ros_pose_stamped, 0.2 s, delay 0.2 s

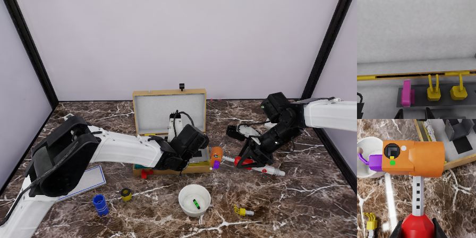R 303 -185 93, -1 63 -78, 95 -23 -19, 30. L 423 18 61, 87 8 -48, 7 -100 -4, 25. Camera -169 -1 663, 76 0 -65, 0 -100 -1
right_pose: {position: {x: 0.3025, y: -0.1849, z: 0.0930}, orientation: {x: -0.760, y: -0.559, z: -0.195, w: 0.270}}
right_gripper: {position: 0.0299}
left_pose: {position: {x: 0.4227, y: 0.0181, z: 0.0609}, orientation: {x: -0.861, y: -0.018, z: -0.507, w: 0.036}}
left_gripper: {position: 0.0250}

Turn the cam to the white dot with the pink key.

right_pose: {position: {x: 0.2942, y: -0.1912, z: 0.0877}, orientation: {x: -0.773, y: -0.550, z: -0.168, w: 0.267}}
right_gripper: {position: 0.0174}
left_pose: {position: {x: 0.4250, y: 0.0248, z: 0.0719}, orientation: {x: -0.849, y: -0.034, z: -0.524, w: 0.053}}
left_gripper: {position: 0.0251}
